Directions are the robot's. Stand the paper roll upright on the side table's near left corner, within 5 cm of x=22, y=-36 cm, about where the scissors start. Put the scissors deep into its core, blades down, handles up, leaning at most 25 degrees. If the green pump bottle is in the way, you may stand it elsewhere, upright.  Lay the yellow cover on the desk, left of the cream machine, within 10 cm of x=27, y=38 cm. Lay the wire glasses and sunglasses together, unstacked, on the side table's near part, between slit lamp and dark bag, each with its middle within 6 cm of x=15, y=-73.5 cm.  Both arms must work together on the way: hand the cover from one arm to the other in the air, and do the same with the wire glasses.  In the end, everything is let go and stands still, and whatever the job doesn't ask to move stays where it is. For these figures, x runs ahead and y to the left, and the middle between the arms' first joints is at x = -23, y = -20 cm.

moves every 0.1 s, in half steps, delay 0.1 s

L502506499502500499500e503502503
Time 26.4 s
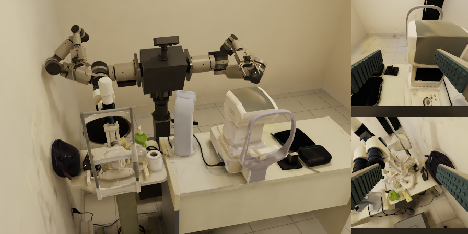C535 R369705631520563425408538508076e316700668 L611703644527537411404499471076e635718710

L508524494507504496500e510512509
L515548490515508492500e521524521
L523572486522510489500e528532533
L530594488527512487500e536538543
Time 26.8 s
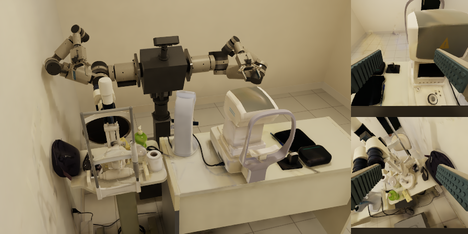C535 R369705631520563425408538508076e316700668 L614716642523546415403510479076e640724717

L535616493532516488500e538546556
L537634500536520491500e539550567
L539646509535522493500e536550579
L539656523537524496500e535548591
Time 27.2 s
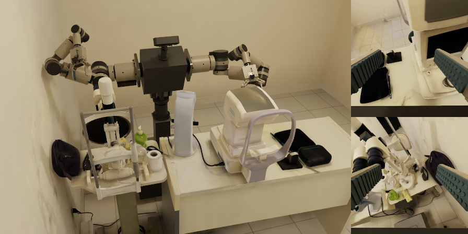C535 R369705631520563425408538508076e316700668 L621745642513566426402520500076e648733732

L539660538535524500500e527542595
L538658550529522506500e521538603
L534650564526520509500e514530606
L534642572522516510500e506520605
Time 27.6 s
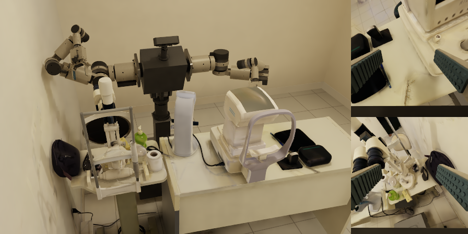C535 R369705631520563425408538508076e316700668 L628775652499580440403514520076e652740751

L533626576518512511500e499510601
L532612580513510512500e494502596
L533594576510506509500e488496588
L531578573506502508500e485490575
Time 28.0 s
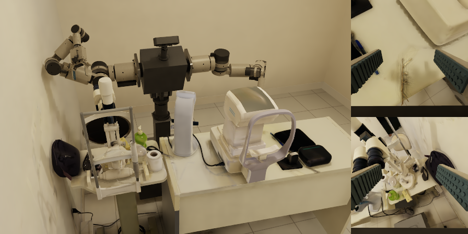C535 R369705631520563425408538508076e316700668 L635801669487585448404503529076e650741773

L530562564502498507500e485488568
L526548555e486488548
L520534541e490490535
L512518524501498502500e495494517
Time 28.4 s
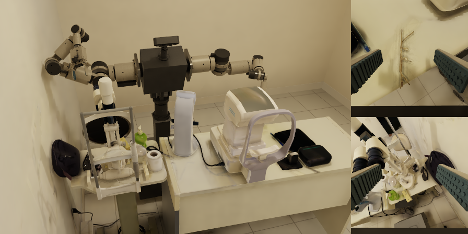C535 R369705631520563425408538508076e316700668 L639810679486585449404501528076e648739783

L506506510e499498504
hold
hold
hold
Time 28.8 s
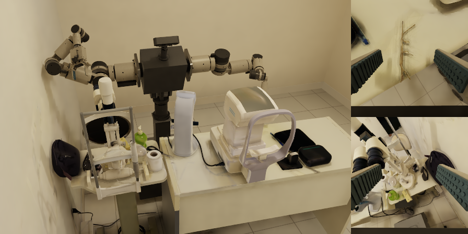C535 R369705631520563425408538508076e316700668 L640810680485585449404500527076e648739784

hold
L501518498e502500494
L499546496501496498500e503500490
L497552497e503502490
L495526503e502502494
L499506502
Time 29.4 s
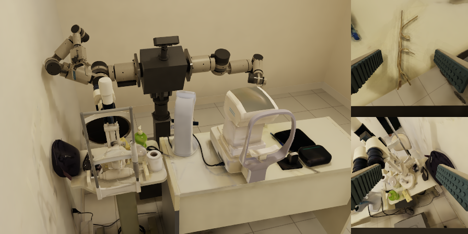C535 R369705631520563425408538508076e316700668 L640818679487585449403501526076e648739783

hold
hold
hold
R500500500500500500482 L500500500499498502460
R500500500500500500482 L500500500499498502460
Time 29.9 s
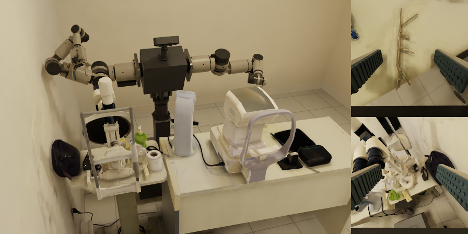C535 R369705631520563425408538508066e316700668 L640818679487585448403500525058e648739783

R500500500500500500486 L500500500502500501460
L500500500502500501460
L498500499500500500466
L500500500500500500468
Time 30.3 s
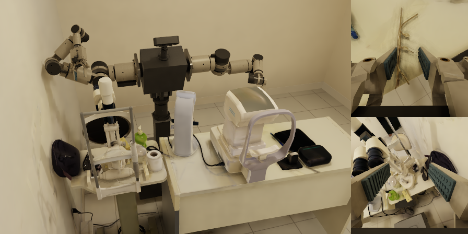C535 R369705631520563425408538508058e316700668 L640818679487585449403500526033e648739783

L500500500500500500468
L500500500500500500468
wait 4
L498496501e500500500
L491488504504502499490e501500498
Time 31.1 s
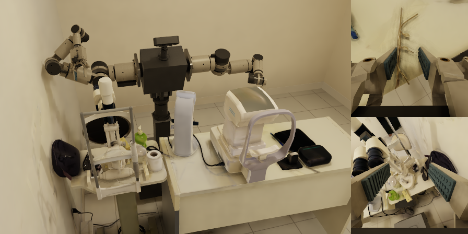C535 R369705631520563425408538508058e316700668 L639818680487585449403500525033e648739783

L484478506506504500490e502502494
L477466508507504498490e502502494
L475458514509504496490e502504492
L476452520510506494490e503508490
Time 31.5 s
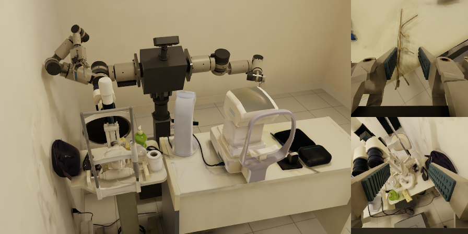C535 R369705631520563425408538508058e316700668 L634810684487589457404500529033e649740782

L478448527510504493490e503510488
L484446533510502493490e505514489
L491446539511502491490e506518487
L495450546511500489490e504522487
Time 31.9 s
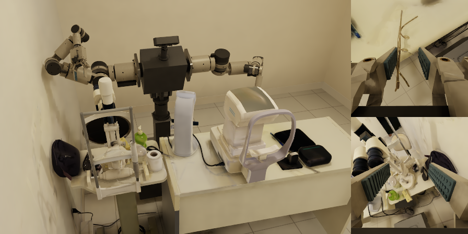C535 R369705631520563425408538508058e316700668 L632800691492593464405503530033e649741780

L500456546509498490490e503520490
L508458546507496490490e502518492
L511464541505496491490e502516494
L511472534502496492490e502514494
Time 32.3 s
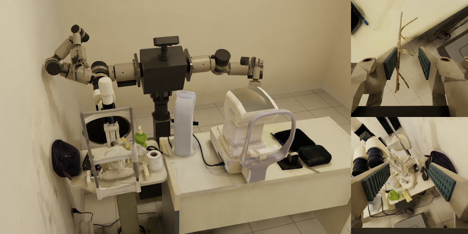C535 R369705631520563425408538508058e316700668 L634790702501596471404509528033e650746778

L509480526502496494490e501510496
L506490516501498496490e502506494
L503496503e501502496
hold
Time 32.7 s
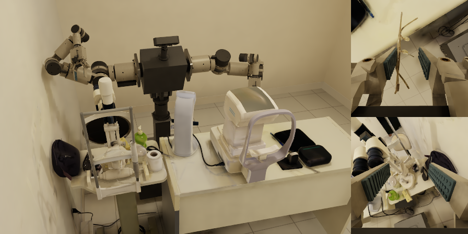C535 R369705631520563425408538508058e316700668 L634789705503596471404511526033e650747777

hold
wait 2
L493500494499502502490e501504490
L473504478500508508490e505510476
L444510455498516516490e505512460
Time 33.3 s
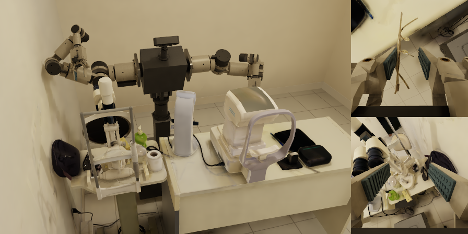C535 R369705631520563425408538508058e316700668 L632789703500596471405508529033e650749774

L418510437494524523490e505518445
L390508425494530529490e504522428
L361500417495536534490e501518409
L339488415492542535490e495514393
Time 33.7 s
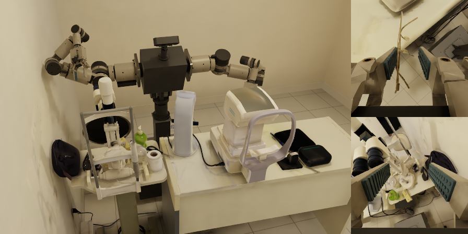C535 R369705631520563425408538508058e316700668 L608790687472591470414490550033e650752759

L321474421493546540490e485510382
L307462433495546540490e476500373
L297452445496546536490e463486365
L293444461497546534490e450472361
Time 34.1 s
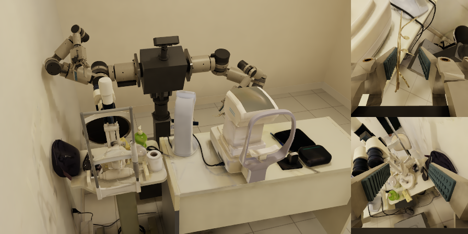C535 R369705631520563425408538508058e316700668 L559781671434574485447469579033e643750728

L290440478500546531490e435460361
L292444494501542525490e419448365
L304452503501536519490e407438380
L314466512503530513490e395428394
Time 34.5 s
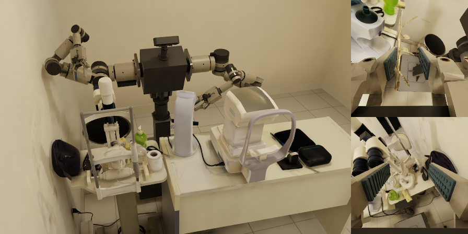C535 R369705631520563425408538508058e316700668 L514769670420560508479460589033e625739702

L323482515502524507490e386424412
L337500517498520499490e377424428
L351516514495514496490e375426448
L364532512493510494490e373430464
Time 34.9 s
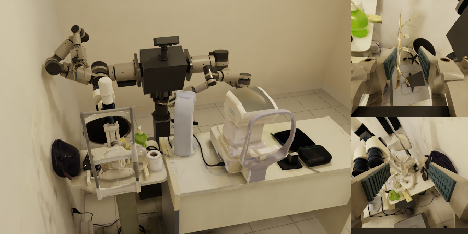C535 R369705631520563425408538508058e316700668 L482769672421559517491461591033e602726688

L384542505490506493490e381440481
L401548497486502492490e388448493
L419552492484500489490e398458502
L433550487484498489490e406466509
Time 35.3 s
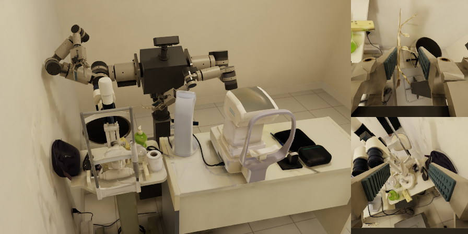C535 R369705631520563425408538508058e316700668 L458780671425566512490471595033e576713685

L447544487484498491490e421474513
L462538487485500494490e438482514
L476528489489500495490e456490510
L488516492493500496490e476494506
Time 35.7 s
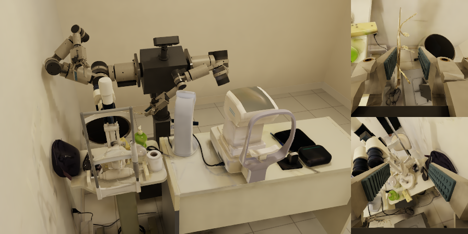C535 R369705631520563425408538508058e316700668 L450787668428570505488481597033e564710687

L497504497e491498502
hold
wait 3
R508506500500494506500e504498495
R534522499502480521500e516492480
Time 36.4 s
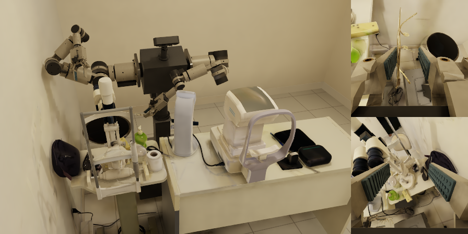C535 R371707631520564426406534504058e318699665 L450788668429570504488482598033e562709687

R563546499506462537500e532488459
R582570504509446548500e545490442
R593588516513434551500e557498429
R593600530515426550500e563510422
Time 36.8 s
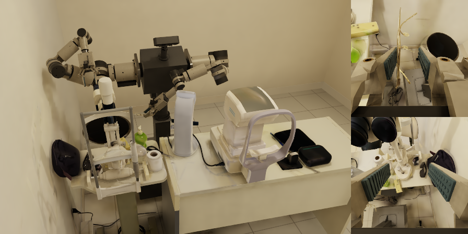C535 R389723634524577441408500462058e327699653 L450788668429570504488482598033e562709687

R583602544517424544500e565524423
R567592550516432532500e561534432
R551574548515444521500e548536447
R529542531509466513500e530524469
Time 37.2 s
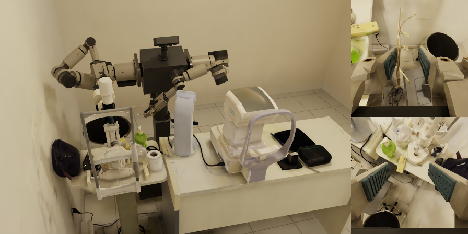C535 R402741644529588463436489424058e337703642 L450787668429570504488482598033e562709687

R509516511503488505500e511508489
R501504502
hold
hold
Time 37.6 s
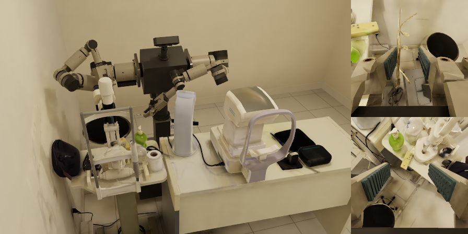C535 R403742645529589465439489421058e343706638 L450787668429570504488482598033e562709687

hold
R508506502503496503500e510502494
R529522506511484511500e538508477
R557546512521468522500e572518460
R577570522527456528500e601534450
R590590536534450528500e622556449
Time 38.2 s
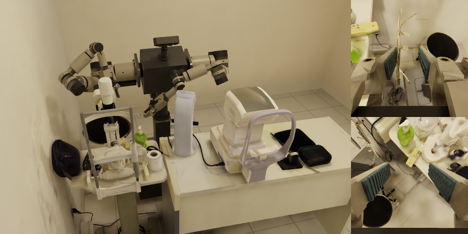C535 R414751647521596483459493409058e355710632 L450787668429570504488482598033e562709687

R593604553536446527500e632574458
R585604566533448524500e628580474
R572594568528454518500e615580491
R553574563523464513500e587570502
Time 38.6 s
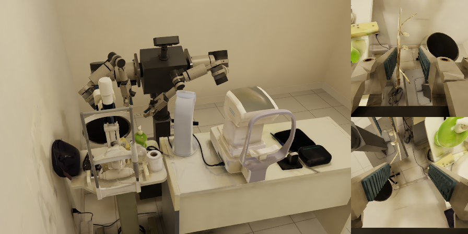C535 R434774661504599514500514401058e380725626 L450787668429570504488482598033e562709687

R532544542515478506500e551542504
R510516517506492502500e516516502
R501504502
hold
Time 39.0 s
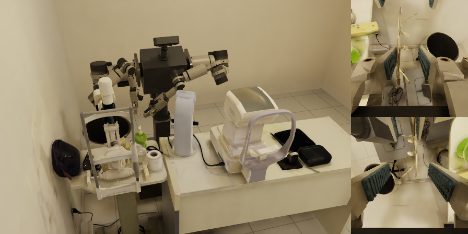C535 R437778665501598519506519402058e388732626 L450787668429570504488482598033e562709687

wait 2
R499516504e500512500
R499546512e499534502
R498550514500498500500e499538502
R498524508e499518502
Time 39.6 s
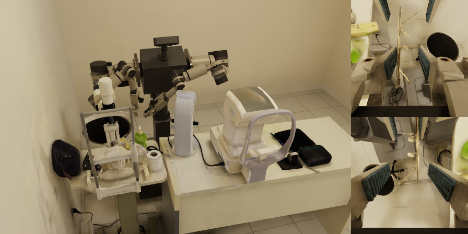C535 R437785667501598519507519402058e387735626 L450787668429570504488482598033e562709687

R499504502
hold
hold
hold
R500500500500500500460
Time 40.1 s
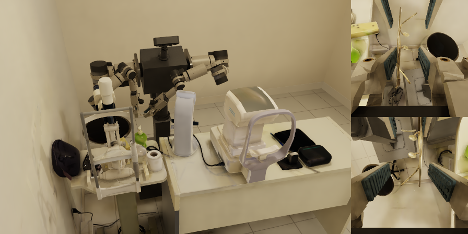C535 R437786667501598519507519402058e387737626 L450787668429570504488482598033e562709687

R500500500500500500460
R500500500500500500460
R500500500500500500466
R500500500500500500466
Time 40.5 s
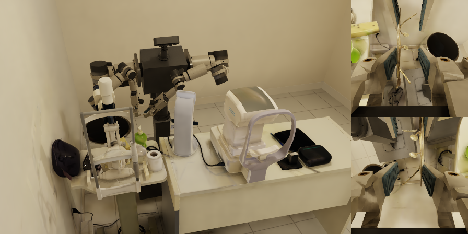C535 R437786667501598519507519402035e387737626 L450788668429570504488482598033e562709687

R500500500500500500466
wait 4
L499500502500500500540
L499500502500500500540
L500502500500500500538
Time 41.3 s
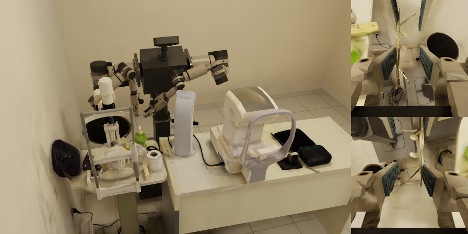C535 R437786667501598519507519402035e387737626 L450787668429570504488482598056e562709687

L500502500500500500519
L500500500500500500505
hold
hold
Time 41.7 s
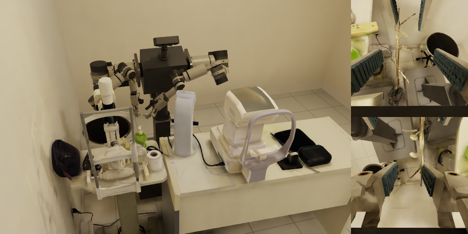C535 R437786667501598519507519402035e385737626 L450788668429570504488482598075e562709687

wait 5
R451514490496504515490e484498498
R342534472485512546490e448496494
R272534463478514564490e423496495
R319516472483510551490e438496499
R429502488495506519490e471498500
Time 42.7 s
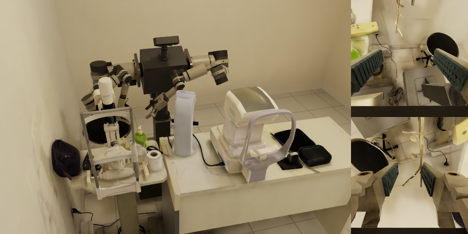C535 R398792661464593508493506400035e376736625 L450788668429570504488482598075e562709687

R488500497
hold
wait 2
R498502491494508498490e492498500
R496506463483534495490e460498503
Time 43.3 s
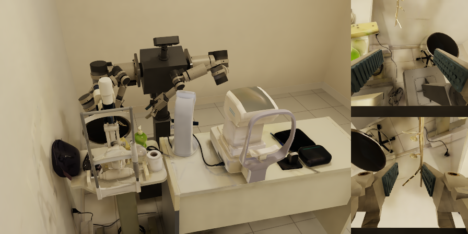C535 R397792659465594507485502401035e368736626 L450788668429570504488482598075e562709687

R485512429472566490490e421500509
R466514405464588488490e391504519
R443510391457600490490e379504530
R422504393457602492490e382504542
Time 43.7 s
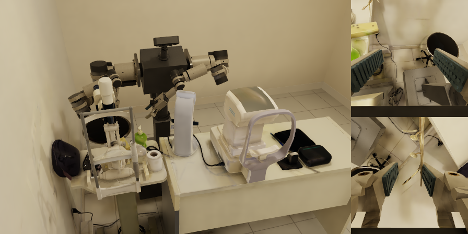C535 R388794637476597498426480436035e350737631 L450788668429570504488482598075e562709687

R413500409461592491490e395506547
R418498431469574493490e414504547
R444498462482544497490e450502530
R480500488494514500490e485500510
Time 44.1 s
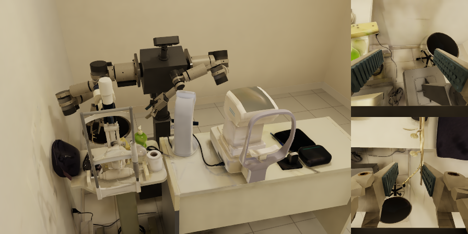C535 R375794625477597490405475479035e335737638 L450788668429570504488482598075e562709687

hold
hold
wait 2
R507508496501502496490e495504503
R523528484500504485490e484516512
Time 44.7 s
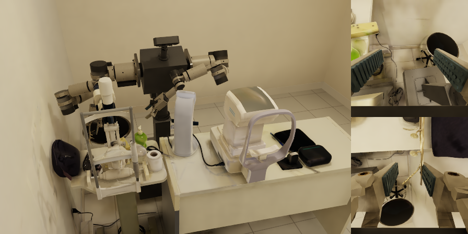C535 R376796623480597490404478481035e332739640 L450788668429570504488482598075e562709687

R536550467497504474490e470528525
R536558454494504471490e464532533
R525552447491504474490e465530536
R516542450489502480490e470524531
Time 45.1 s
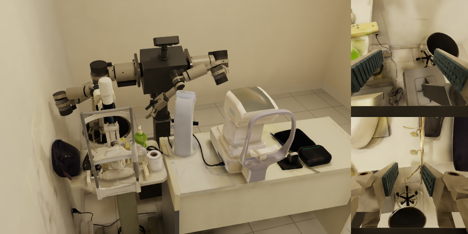C535 R384807613500599484401497484035e327744645 L450788668429570504488482598075e562709687

R505526468491502489490e479514521
R499510489e492506508
hold
hold
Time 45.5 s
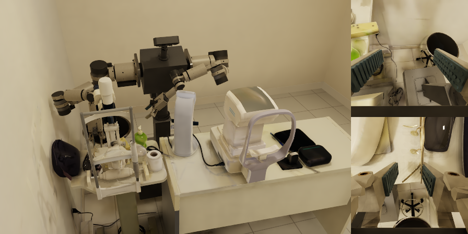C535 R384809610503598481401500485035e324746648 L450788668429570504488482598075e562709687

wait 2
R500514500e498500501
R501542498e495500505
R499546498e495500505
R498524501e498500501
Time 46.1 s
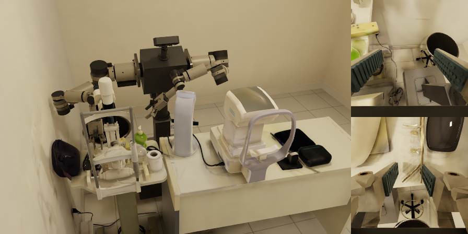C535 R384816609503598481401500485035e323746648 L450788668429570504488482598075e562709687

R499506502
hold
hold
hold
R500500500502500501514 L500500500500500500466
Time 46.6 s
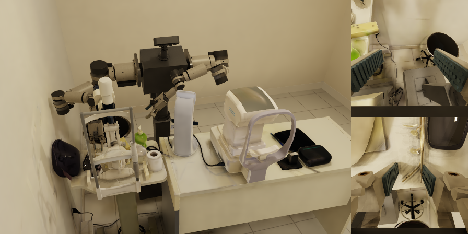C535 R384816610503598481401500485035e323746649 L450788668429570504488482598075e562709687

R500500500500500500505 L500500500500500500466
L500500500500500500475
L500500500500500500493
hold
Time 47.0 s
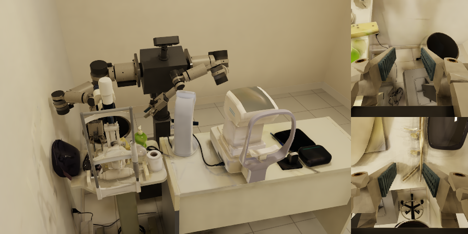C535 R384816610503598481401500485040e323745648 L450788668429570504488482598041e562709687

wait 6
R501482498e501492496
R501450496e505480491
R501444496e505480491
R503472497e501490496
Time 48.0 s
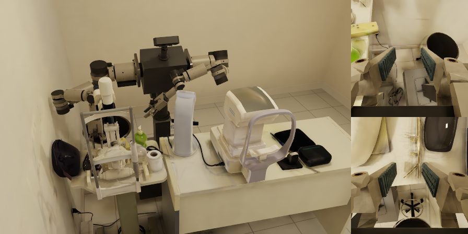C535 R384809609503598481401500485040e324743647 L450788668429570504488482598041e562709687

R502494499
hold
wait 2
R493480467496502499500e501498498
R475442410489506495500e503494497
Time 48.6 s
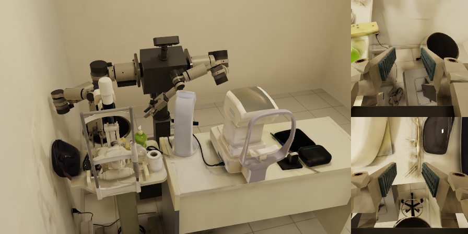C535 R383804603503598478401500486040e324742647 L450788668429570504488482598041e562709687

R472436409487506494500e501494496
R485468458493504496500e501498498
R498494493
hold
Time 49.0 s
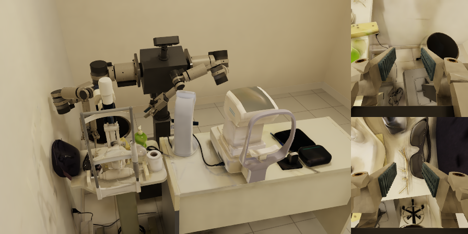C535 R380798595505596474401502489040e325741646 L450788668429570504488482598041e562709687

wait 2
R496514478502500501500e506496493
R479540436505500504500e514490485
R468542431505500505500e517488484
R480520469e508494494
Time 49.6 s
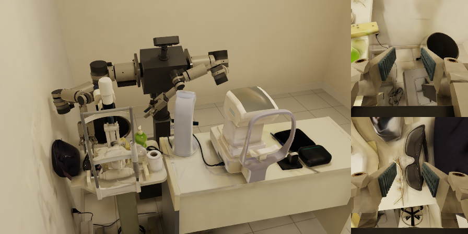C535 R376804584503597476401500488040e326740645 L450788668429570504488482598041e562709687

R495504495
hold
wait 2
R500512500e499504502
R499538502e496514505
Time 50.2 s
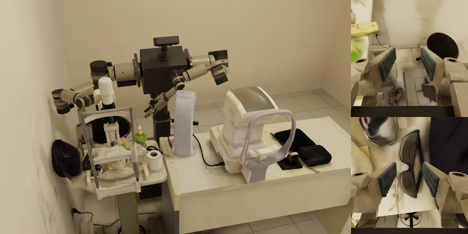C535 R376807584503597476401500488040e326741644 L450788668429570504488482598041e562709687

R499544504e496516505
R499522504e499508502
R499504502
hold
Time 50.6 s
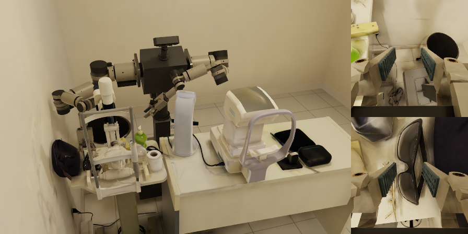C535 R375811584503597476401500488040e326742645 L450788668429570504488482598041e562709687

hold
hold
R500500500500500500461
R500500500500500500461
R500500500500500500473
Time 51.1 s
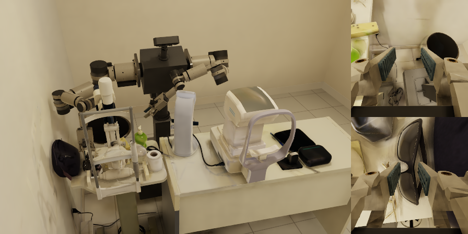C535 R376811584503597476401500488018e326742645 L450788668429570504488482598041e562709687

R500500500500500500482
R500500500500500500483
R500500500500500500483
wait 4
R504482516e500500500
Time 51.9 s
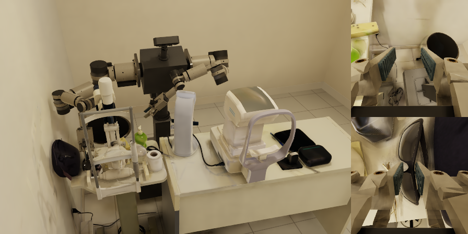C535 R376810585503597476401500488013e326742645 L450788668429570504488482598041e562709687

R511448543504494501490e500500500
R510444544506492502493e501498498
R507472519e501498498
R501494502
